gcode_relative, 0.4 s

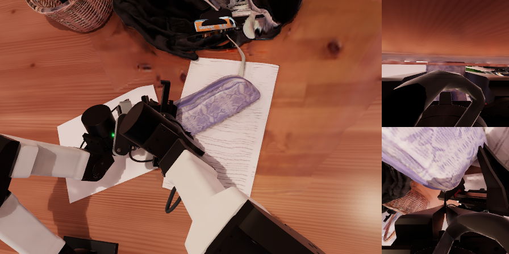R 328 129 92, 51 60 -62, -86 28 -43, 2. L 326 88 22, 35 -88 -33, 93 38 -3, 53. Camera 150 -250 744, 20 40 -89, 9 -92 -39

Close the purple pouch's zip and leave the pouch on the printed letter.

T1 G91 G1 X-4.6 Y3.0 Z-11.3 A-2.6 B-3.3 C4.1 S0.0
T2 G91 G1 X0.9 Y0.6 Z-0.9 A0.5 B0.2 C0.7 S12.8
